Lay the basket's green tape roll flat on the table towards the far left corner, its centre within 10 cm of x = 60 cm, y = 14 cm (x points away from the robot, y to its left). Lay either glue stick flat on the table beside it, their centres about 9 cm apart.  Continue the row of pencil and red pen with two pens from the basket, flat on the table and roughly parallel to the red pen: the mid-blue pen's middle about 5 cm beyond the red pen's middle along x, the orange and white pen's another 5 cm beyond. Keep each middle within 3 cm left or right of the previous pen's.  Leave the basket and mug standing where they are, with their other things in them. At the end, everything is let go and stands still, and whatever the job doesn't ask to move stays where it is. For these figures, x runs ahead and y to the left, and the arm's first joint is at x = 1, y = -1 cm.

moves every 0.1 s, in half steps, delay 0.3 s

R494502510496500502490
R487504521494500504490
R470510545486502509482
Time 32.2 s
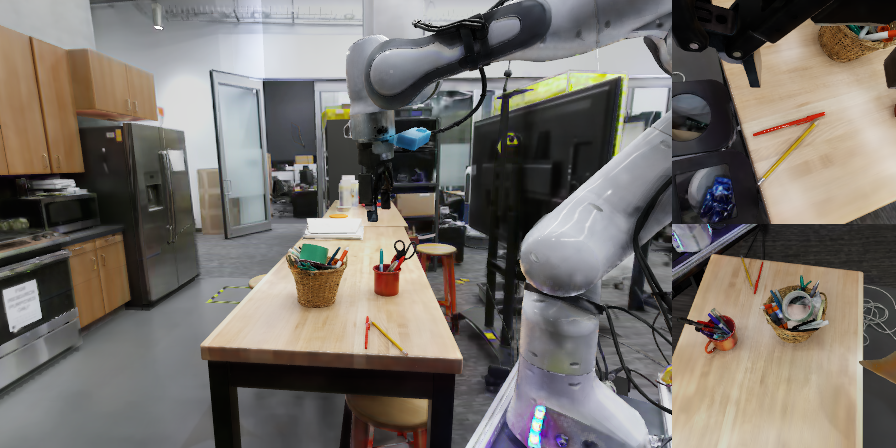C510 R528532435511599512457515411088e622462363

R455514568478500513490
R434520599469500517482
R417526623463502521490
R405530644457502524482
R396532656455502524490
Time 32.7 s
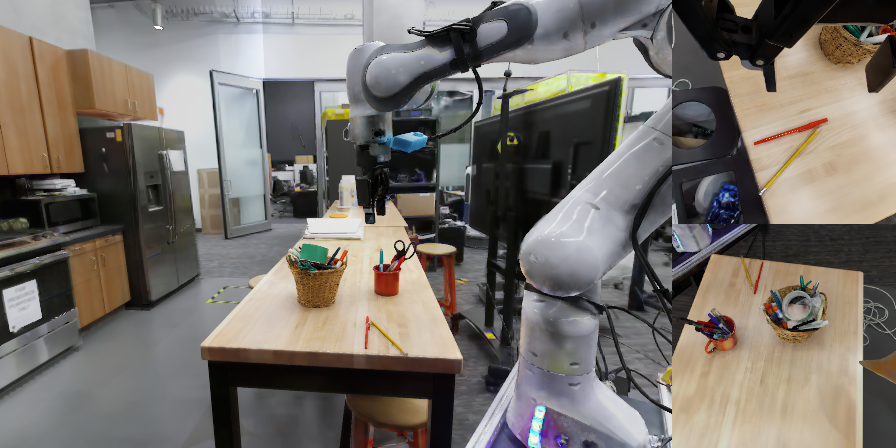C510 R524534441505600505456507411065e616460369

R392534662455500524488
R390534664457500524495
R396534656463500519500
R403534648467498515500
R413530631474496511500
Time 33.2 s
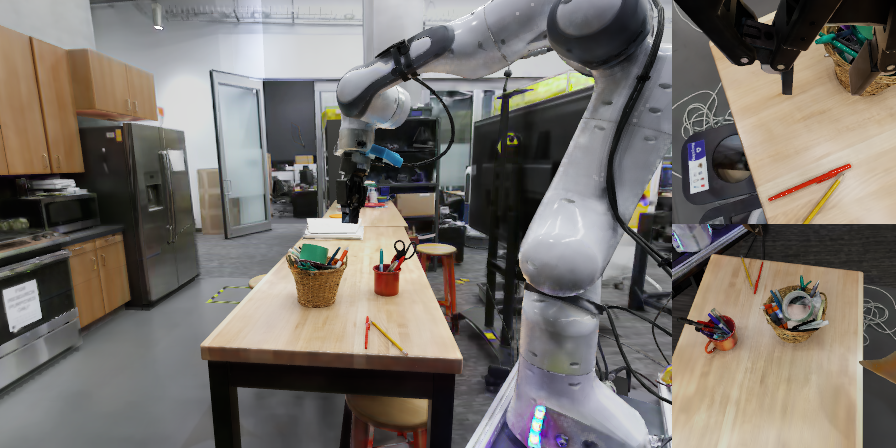C510 R509540466488597479454475415042e595456390

R418528617480494509500
R434522597486494505500
R445518578492494502500
R460510558494494502500
R472504541496496502500
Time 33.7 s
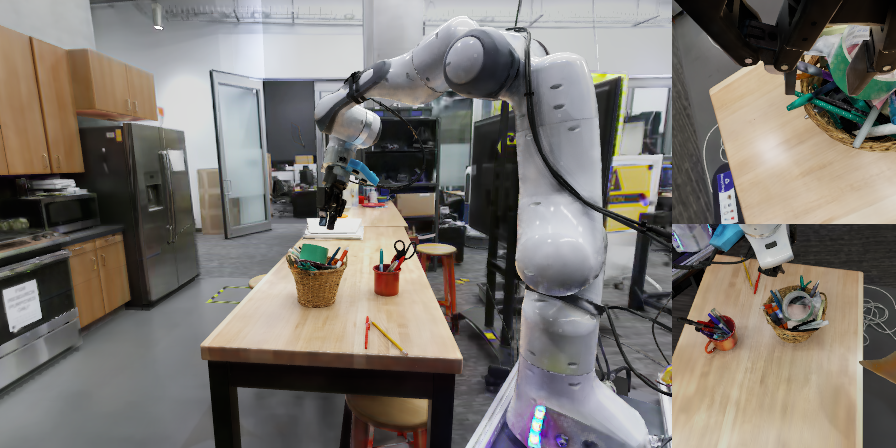C510 R495548489480591465455459420042e573462412

R483496527496496502500
R491494514
R494492508
R498492504
R498492502
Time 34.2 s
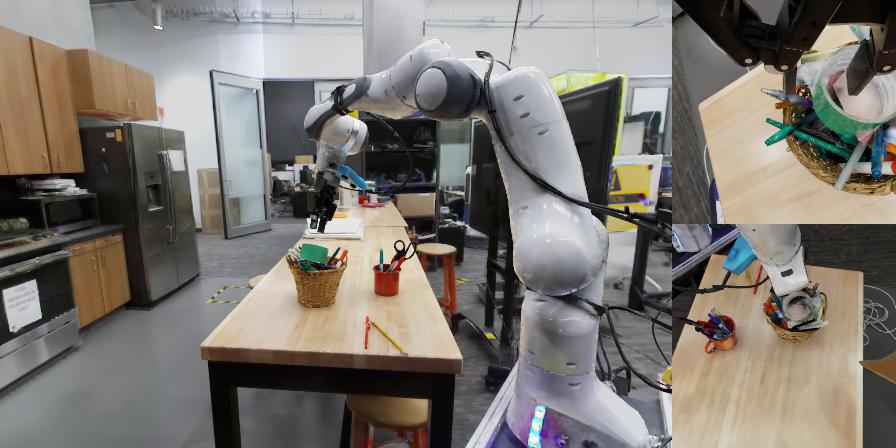C510 R490550496481591464456459420042e565468420

R498494502
R498496502
hold
hold
hold
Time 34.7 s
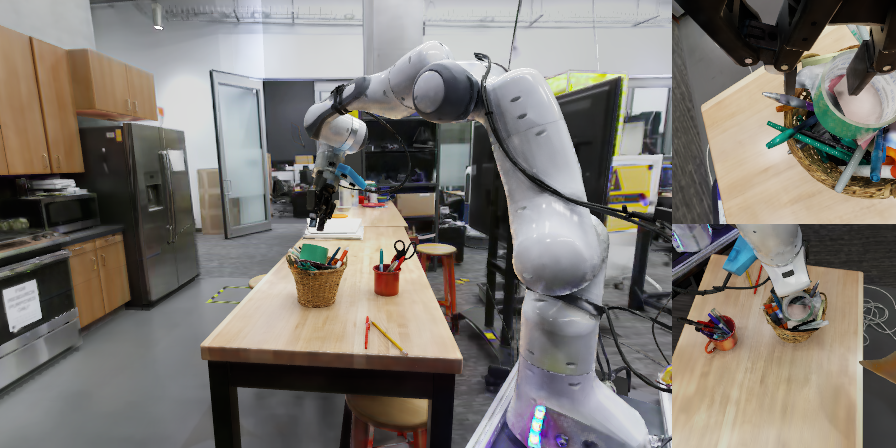C510 R489549497480591462457457420042e565469421

hold
hold
hold
R496512498
R490524498
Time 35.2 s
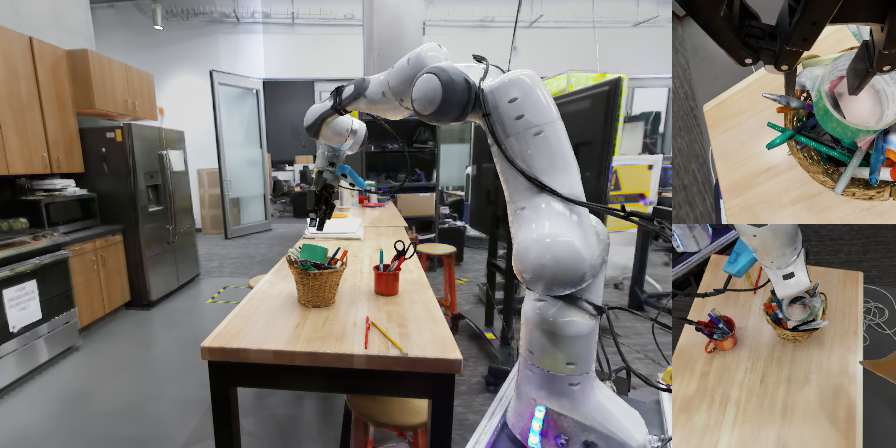C510 R489550497480590462458457420042e564470422

R480542499500496500500
R474558501
R470564503
R468564505504498502500
R474556501
R480546497
R486534495
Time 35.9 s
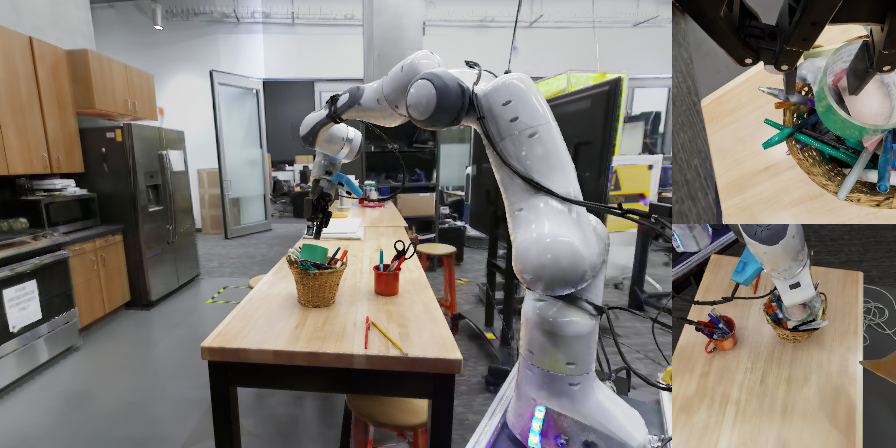C510 R486557496481590460459456420042e562472423

R492526492
R496518492
R498514494
R498510494504502502460
R498508496504502500460
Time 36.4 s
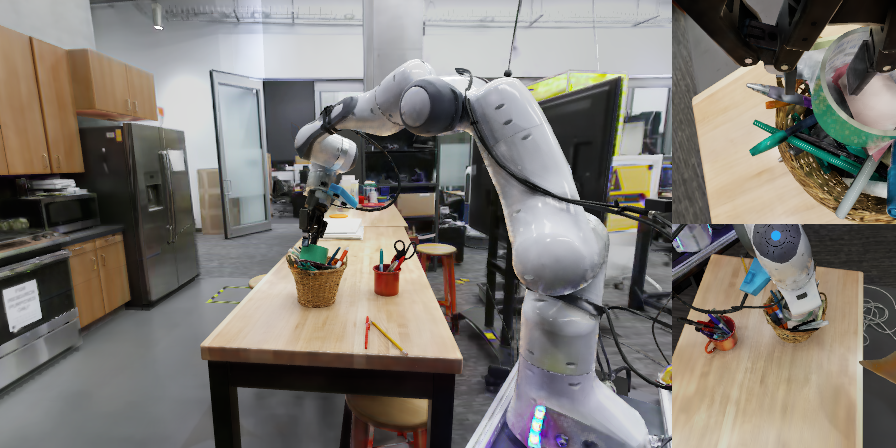C510 R483564496482590460460456420042e559474425

R498508496504502500461
R498508496504502500471
R500506494504500500481
R502502494504500500491
R504502496502500500494
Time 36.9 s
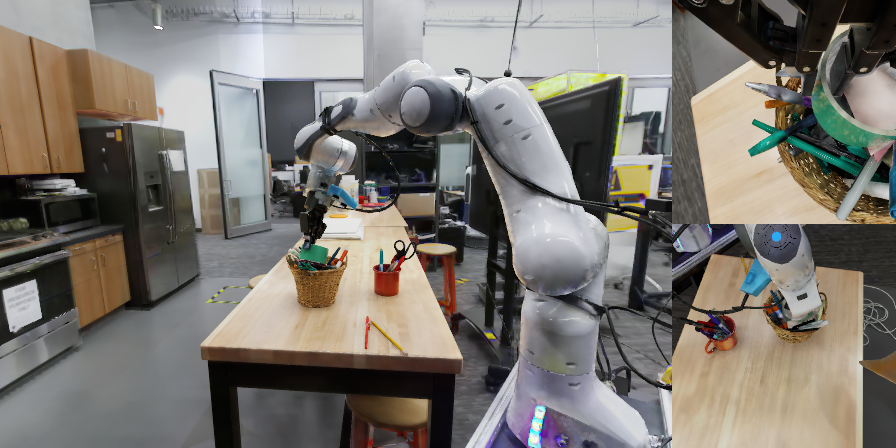C510 R483565496481590460460456420008e559474425

R504500496502500500494
R504500496502500500494
R504500496
R504500496
R504500496
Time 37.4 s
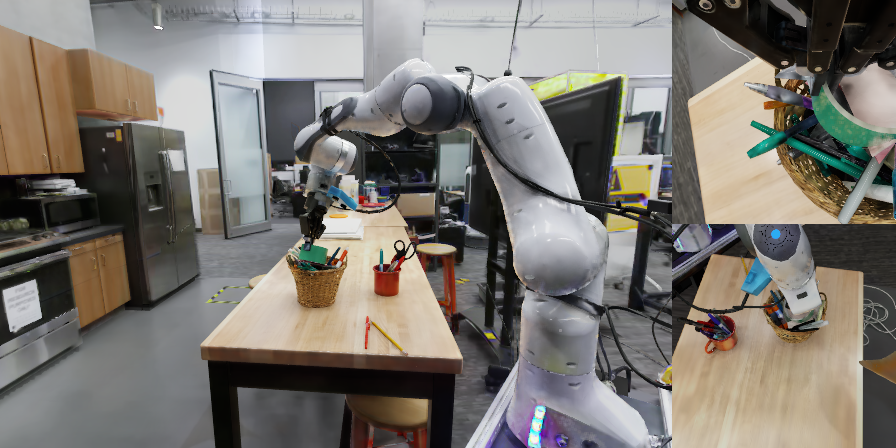C510 R483565495480590462460457419005e560473424

R504500498
R504494500
R504490502
R504466502
R506442502
R504410500
R504384502
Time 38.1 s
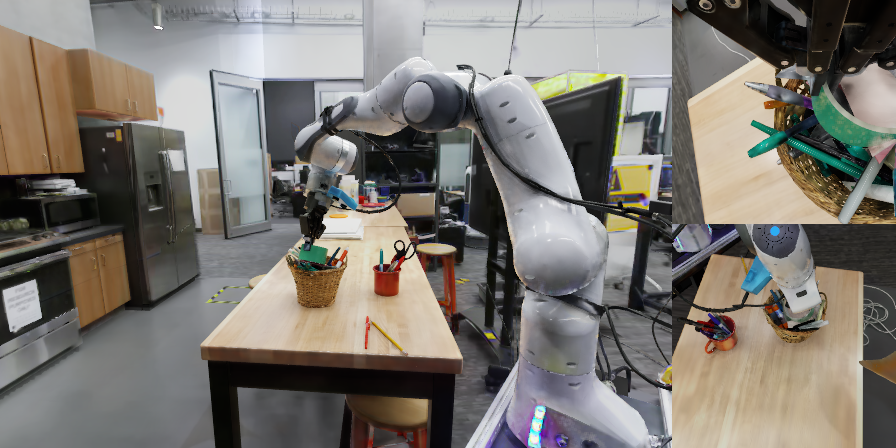C510 R483565495480591462460458419005e561472423

R502390506
R502408508
R502442512498504494494
R503470514498504494494
R503486516498504494494
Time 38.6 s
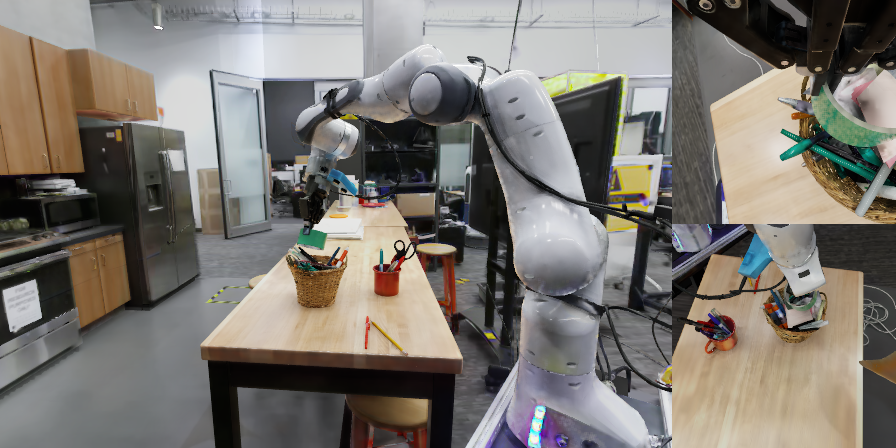C510 R483549493479590462462457418005e563470421

R503492518498504494494
R503494518498504494494
R503492518498506494494
R499492520500504496494
R497492516
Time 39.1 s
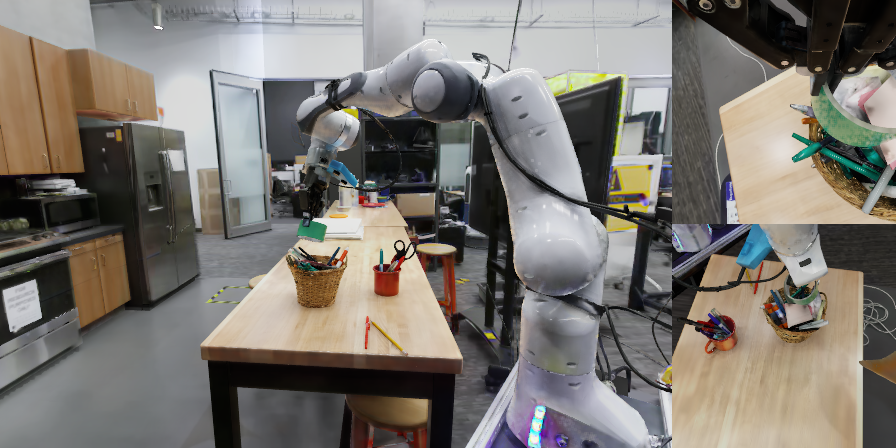C510 R483546492480590461462457418005e564469420

R494494510
R494496504
R496496500
hold
hold
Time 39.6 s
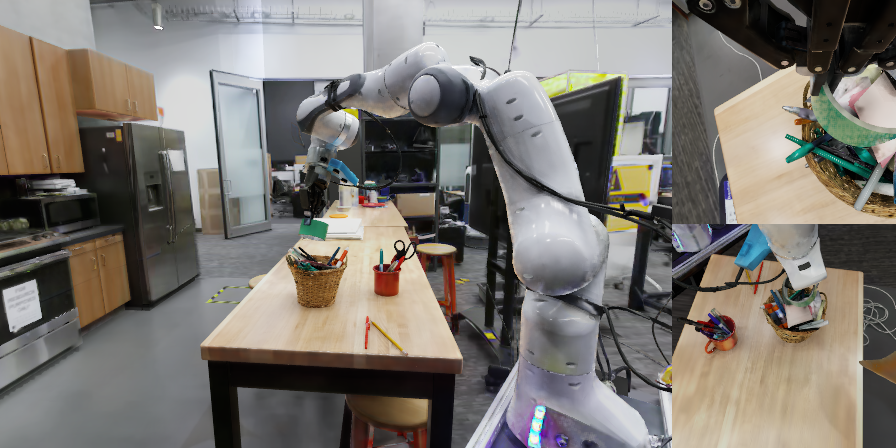C510 R483546495481590462460457419005e563471422

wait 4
R495500486504502498494
R487500472508502496494
R468498441516504491494
R451496412526504489494
R435500376534506487494
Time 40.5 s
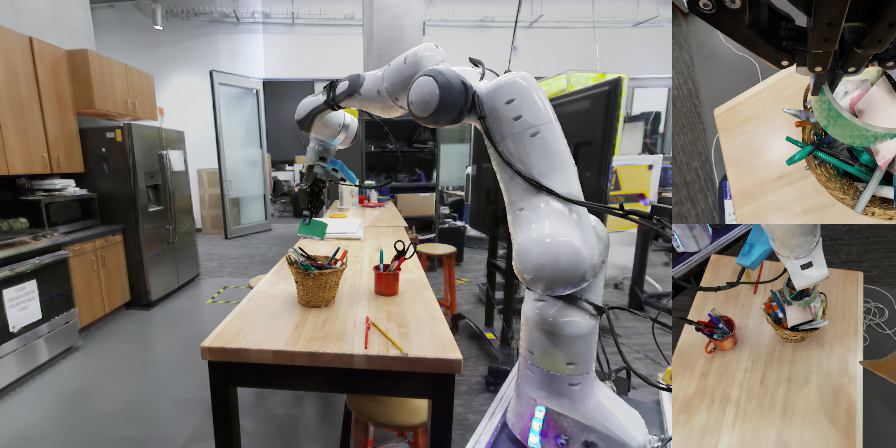C510 R482546494482591462459458419005e562470420

R428502351539508485494
R434526344537508485494
R442546350536508487494
R453582368530506489494
R460610385526506491494
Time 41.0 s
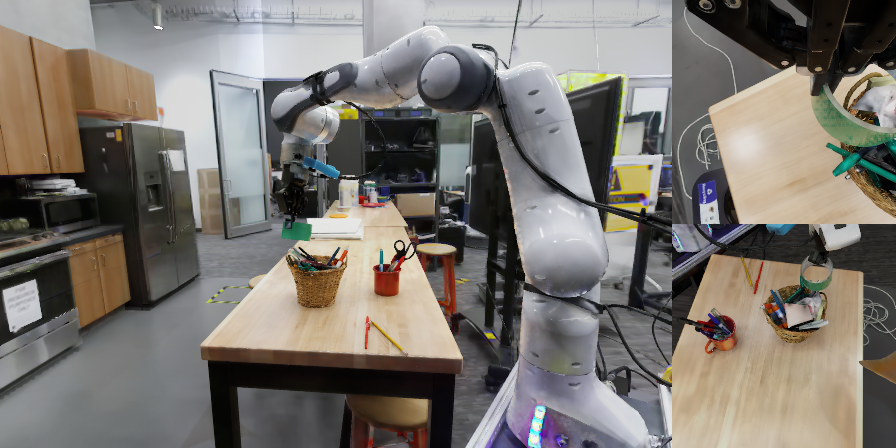C510 R468546475492598480453479414005e562466411

R466630405520506493494
R469640417516504495494
R476642437512504498494
R478644453508502500494
R487634470506502502494
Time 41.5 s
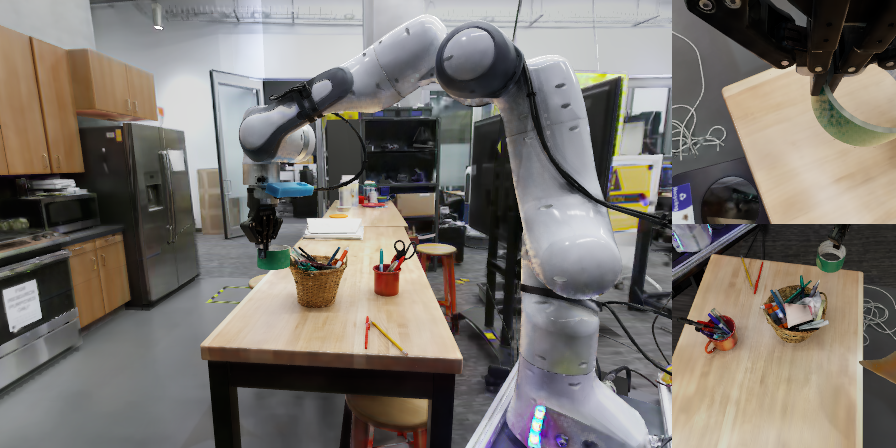C510 R458563452500600496450496413005e560464402

R491624480
R496602490
R498584494
R500560496
R500546498
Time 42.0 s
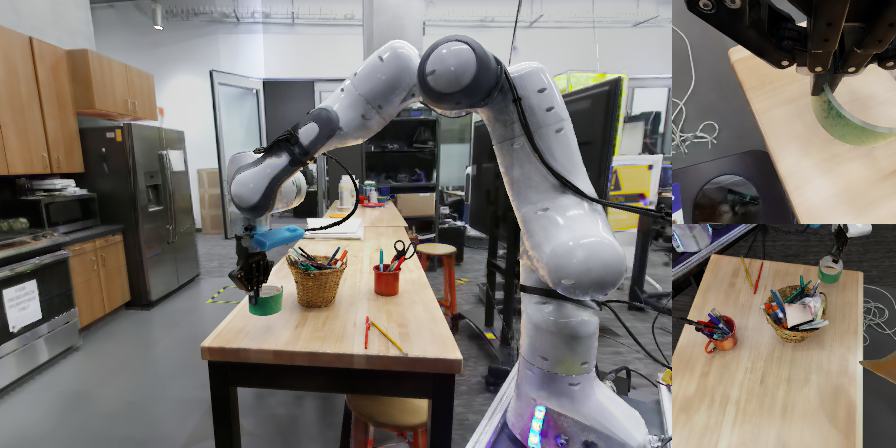C510 R454588445501600499449499414005e553469403

R502532498
R502524498
R504518498
R504514498
R504510498
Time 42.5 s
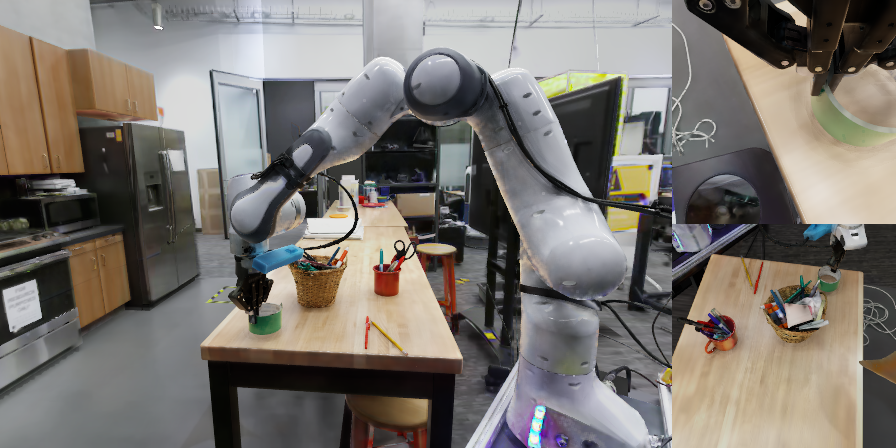C510 R454596444501600499449499414005e549472404

R504508498
R506506498
R506506498
R506506498
R506502500
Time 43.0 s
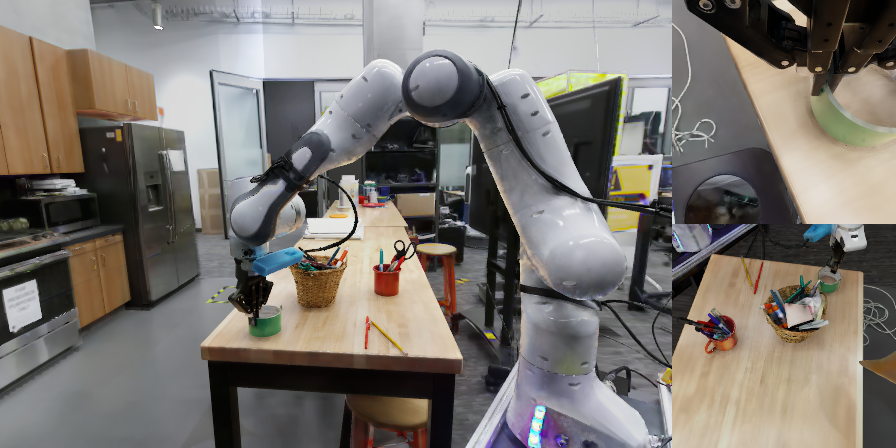C510 R453597444500600499449499414005e548472404

R506502500
R506502500
R506502500
R506502500
R506502500
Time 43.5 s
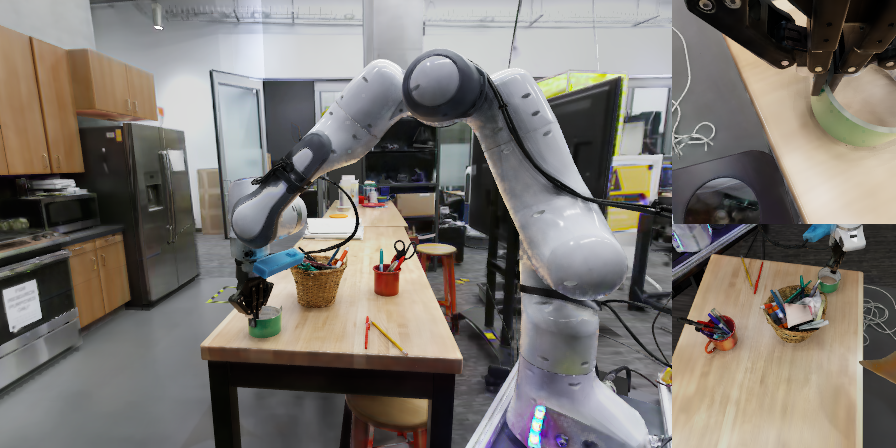C510 R453598444499600500449500414005e548472404

R506502500
R504502500
R504502500
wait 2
R502502500498500498524
R502502500498500498524
R500502500498500498523
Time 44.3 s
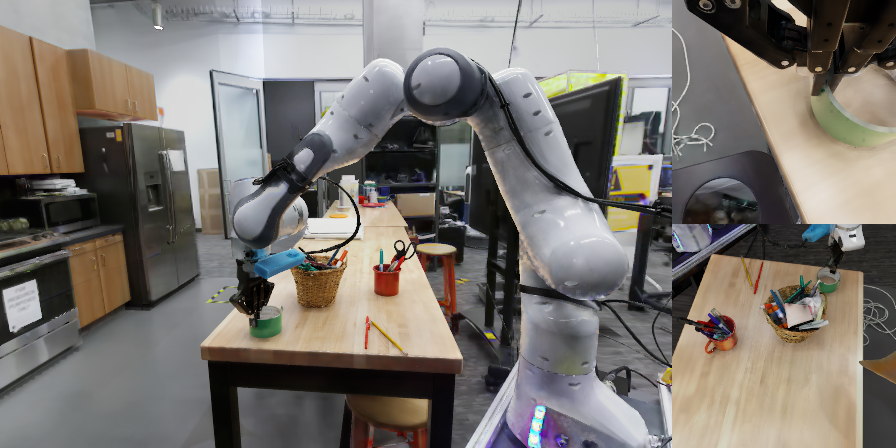C510 R454598444499600500449500414005e549472404

R494496500500500500513
R490492500
R490492500
R490492500
R490494500
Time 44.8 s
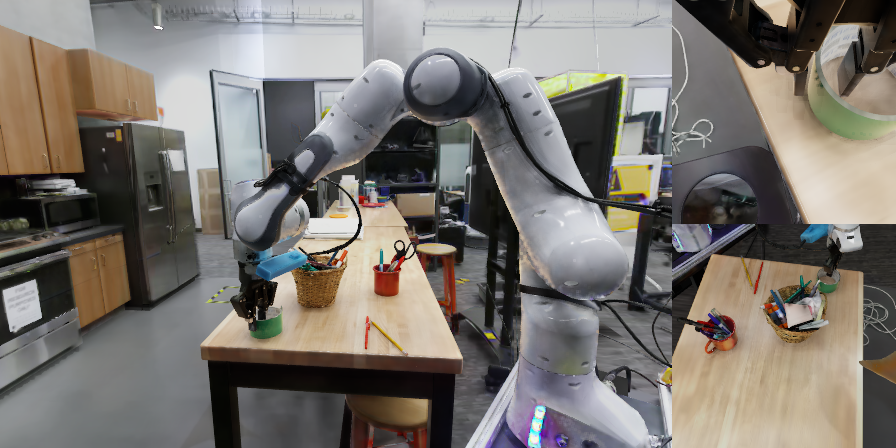C510 R456599444500600500449500414029e549472404

R492496500
R496498498
hold
hold
R500494500
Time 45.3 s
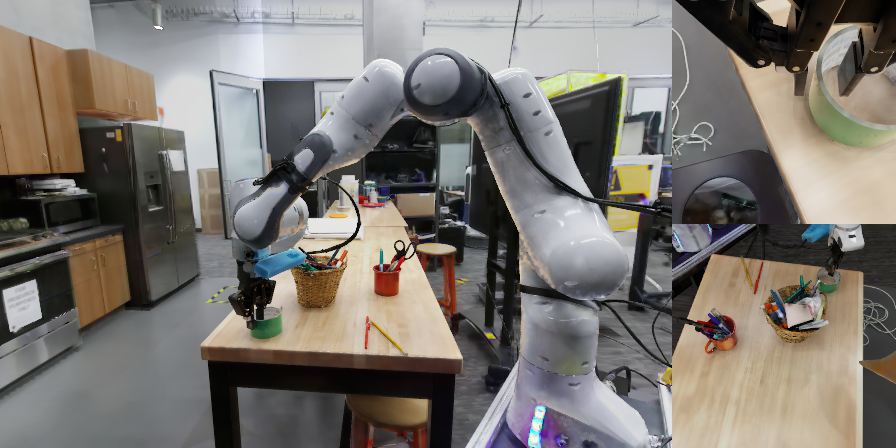C510 R454598444499600500449500414029e549472404

R500486500
R504464506498500498500
R512446512
R527416527496502496500
R542394542496504494500
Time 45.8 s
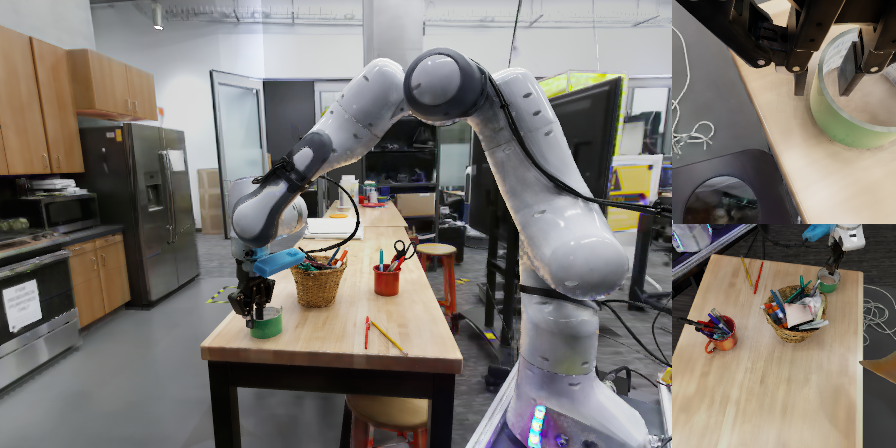C510 R454597444500600500449500414029e549471404

R560378562494504490500
R571372573492502488500
R581374583489500486500
R583382589487500486500
R588398595487500484500
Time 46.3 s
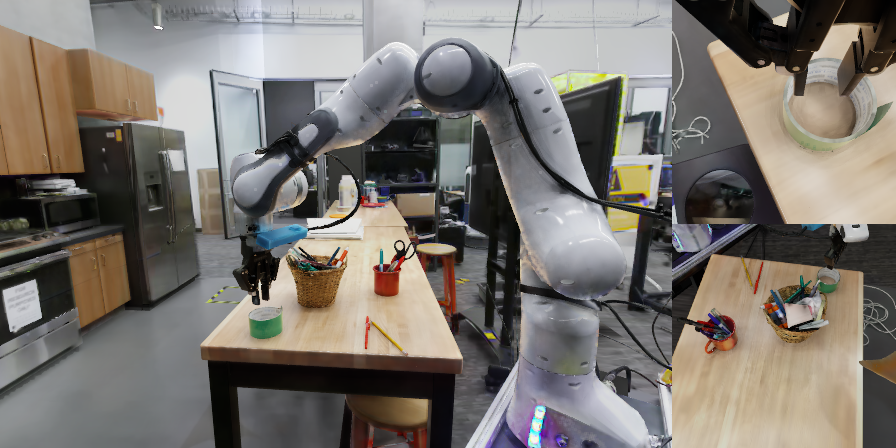C510 R460580451506600497445501416029e555468404

R588412599487500484500
R592432605485500485500
R594448613485500485500
R595466619485500485500
R593480625485500483500
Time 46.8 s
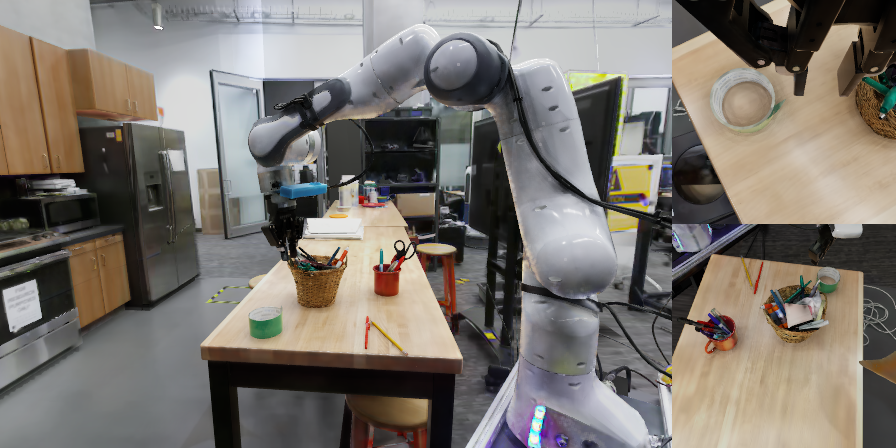C510 R478559469517598489442501419029e560466408

R582496617487498484500
R572506609489496486500
R553514588492496490500
R541516571494494492500
R524516549496494496500
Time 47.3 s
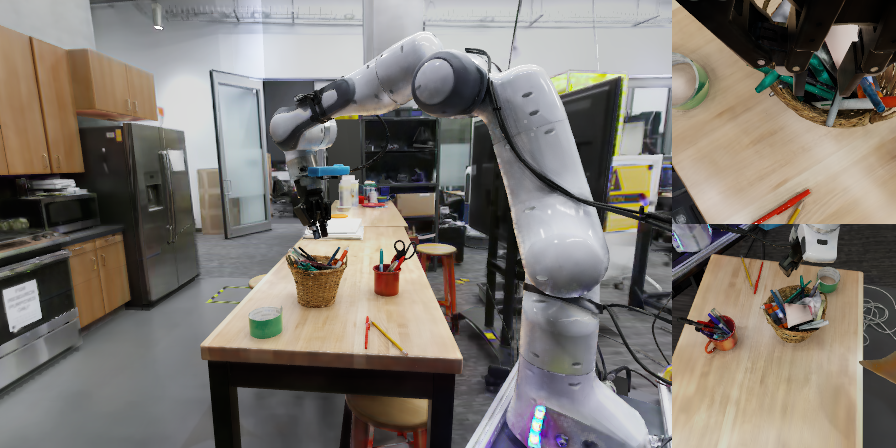C510 R497553488526594479438500421029e560469415

R511514534498492498500
R505510522500492498500
R503506516500492500500
R503504514500492500500
R503502514500494500500
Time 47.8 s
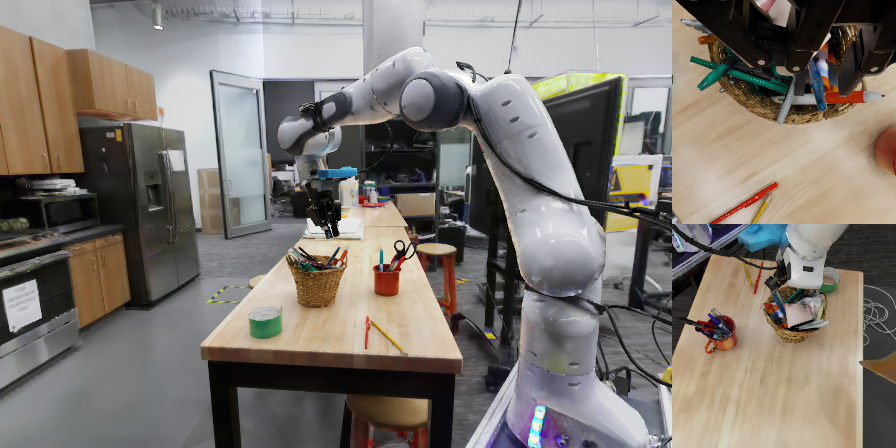C510 R502556496529593477438499422029e557473421

R503502514500494500500
R503504514500494500500
R504504512500494500500
R504504510
R502502506
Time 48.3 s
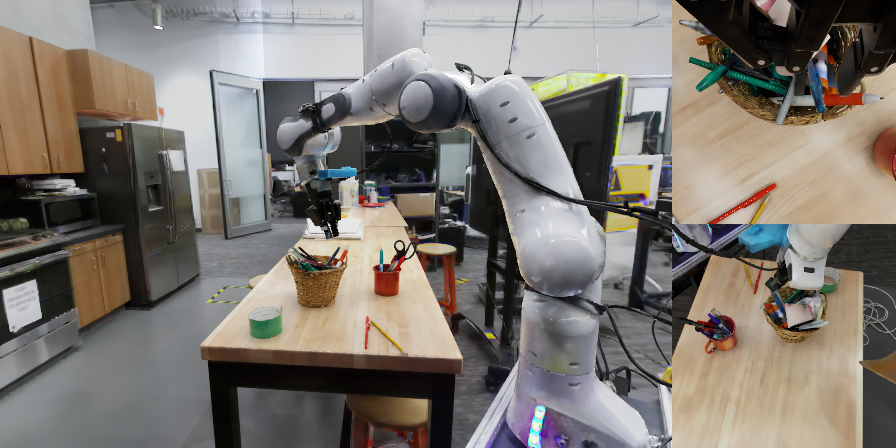C510 R502555497529593477439500421029e557473421

hold
hold
hold
hold
hold
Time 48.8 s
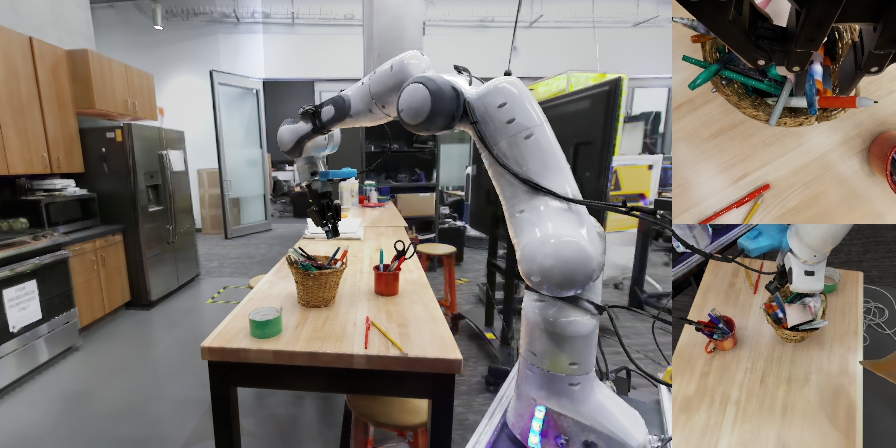C510 R502556498530593477440500420029e557474422

R502510496
R504518494
R508530492
R510538490
R510536492
R510534492
R508530492
R508526490
R508524490
R508524490
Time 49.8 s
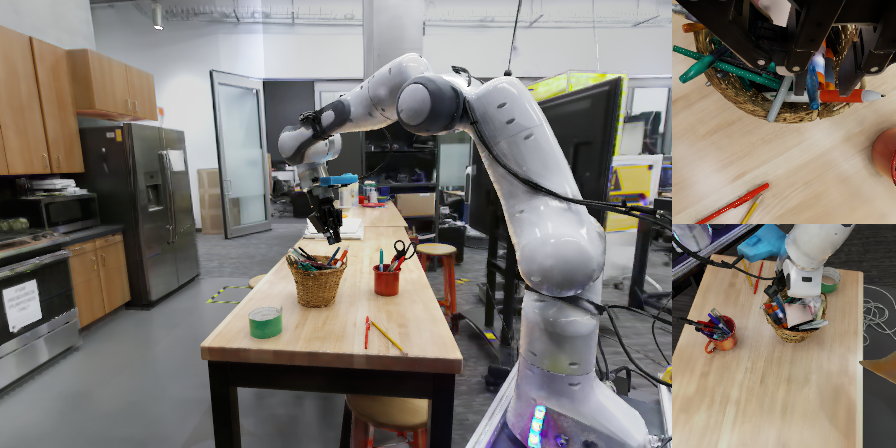C510 R504561497531592477440499420029e557474422

R508518490
R506516490
R506514488
R506510490
R504506490
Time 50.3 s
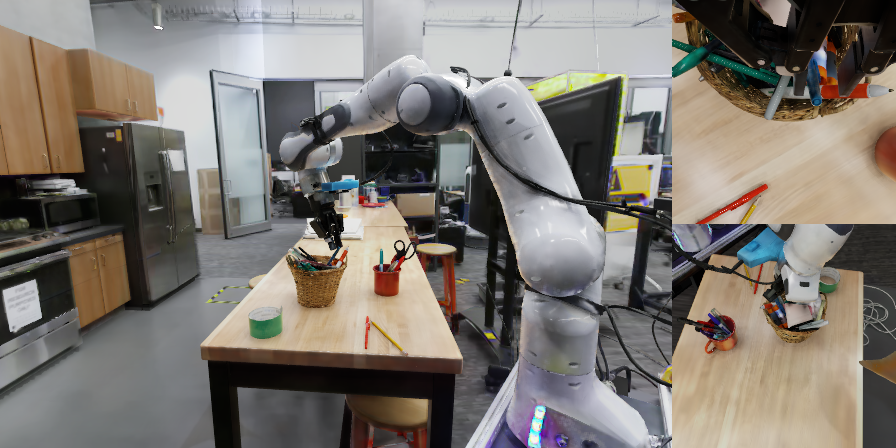C510 R504565497531592476440499420029e557474422

R504504490
R504502490
R504502490
R504502488
R504500490
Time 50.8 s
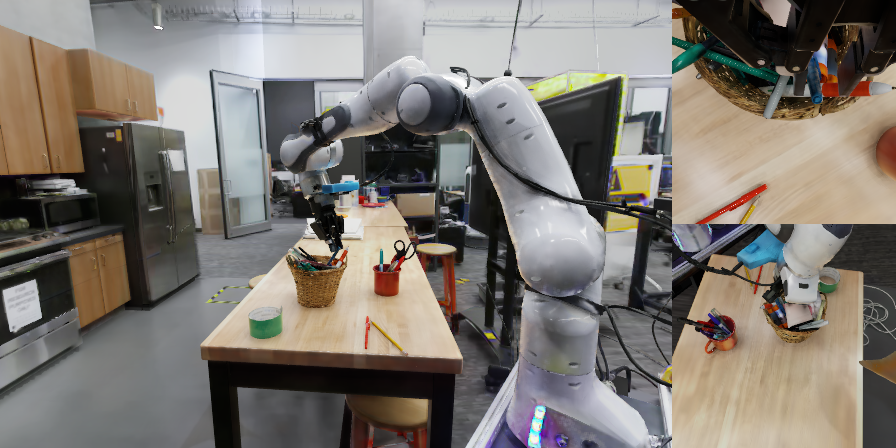C510 R505566497531592477440499420029e557474422

R502498492
R500498496
hold
hold
hold
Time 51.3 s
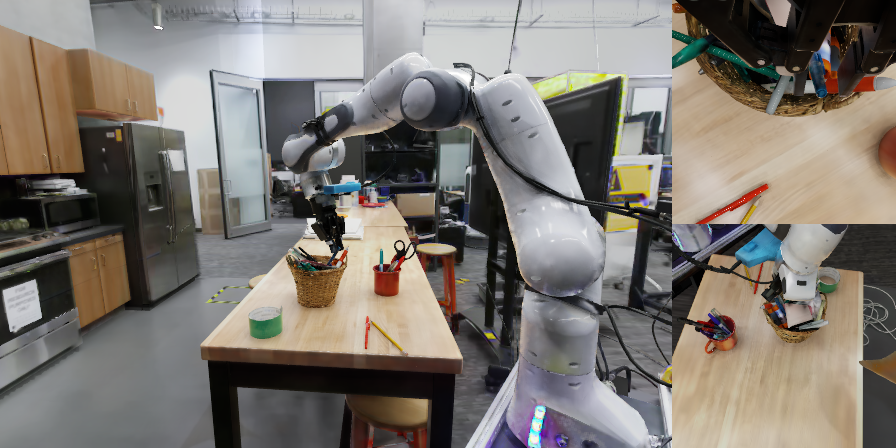C510 R505566495529593477441499419029e558472420

hold
hold
hold
hold
hold
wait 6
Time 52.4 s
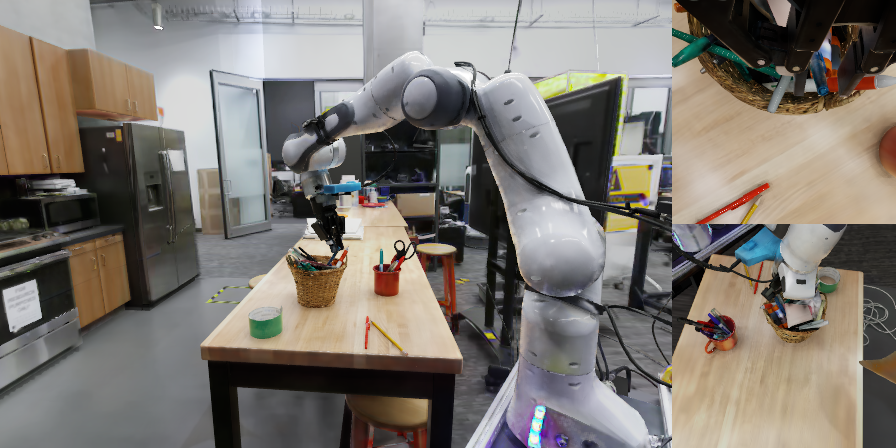C510 R505566495529593478440499420029e558472420

hold
hold
R500498502500500500470
R500498500500500500470
R502500500500500500473
R502500500500500500484
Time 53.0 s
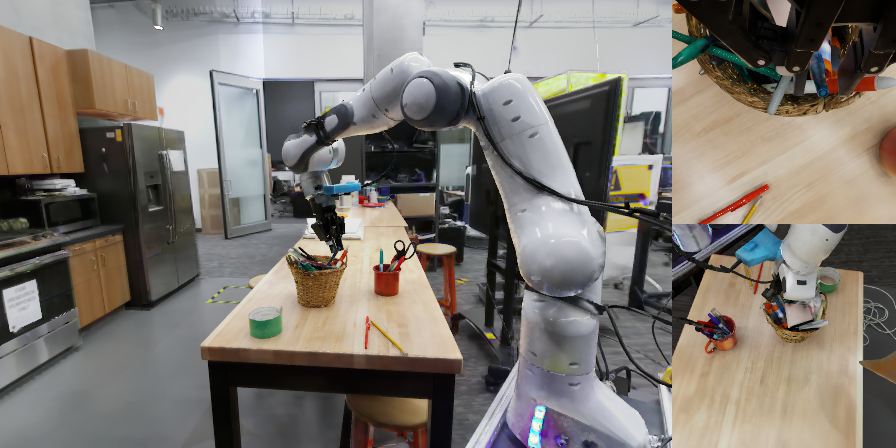C510 R505566496529593478440500420026e558472420

R502500500500500500489
R502500500500500500489
R502500500500500500489
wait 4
R502496498
R502492498
R502484498
R502474496
R508464492
R513454485
R523442477
R531434471
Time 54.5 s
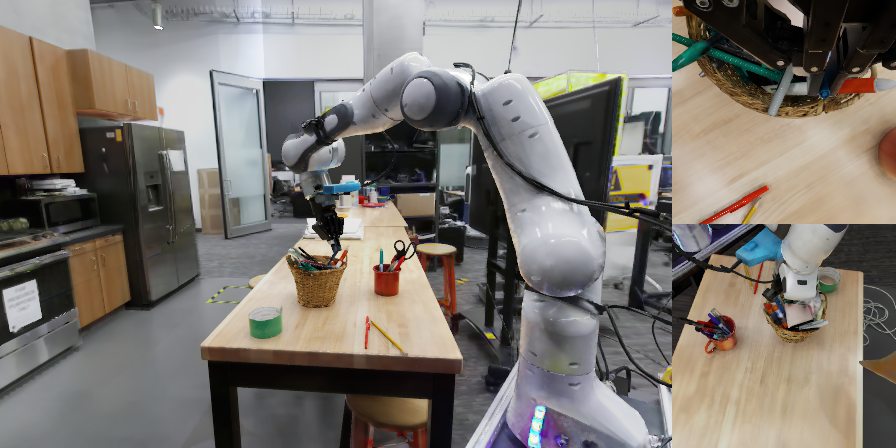C510 R505565496530593478440500420010e558472420

R541424462
R550420456
R556412450
R562408446
R556422450
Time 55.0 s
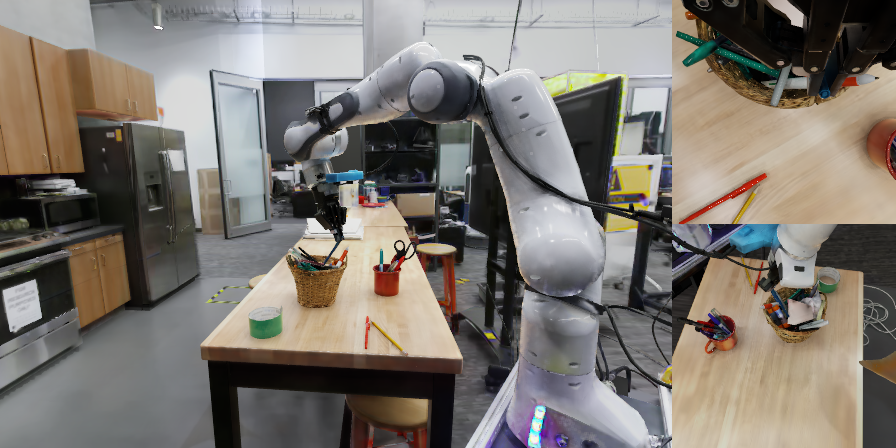C510 R508555494530593479441501420010e562469417

R548438454
R535464465
R523484471
R517498477
R513502481
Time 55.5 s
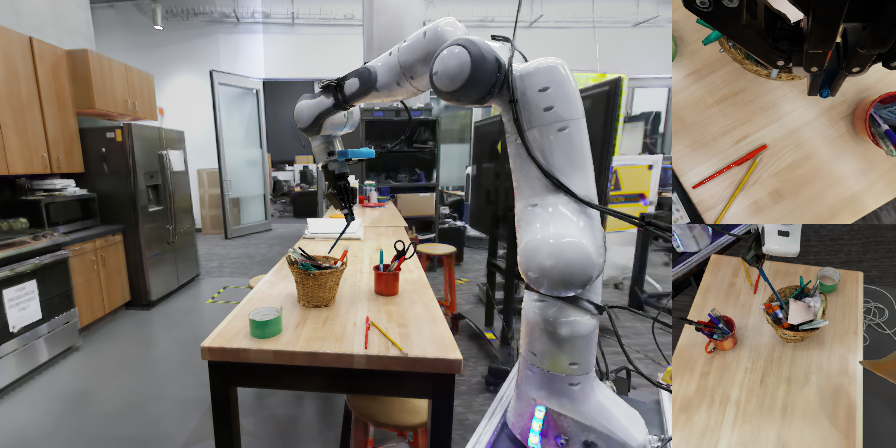C510 R515541489529593479440501420010e569463412

R511500482
R509498484
R509496486
R506496488
R504496490
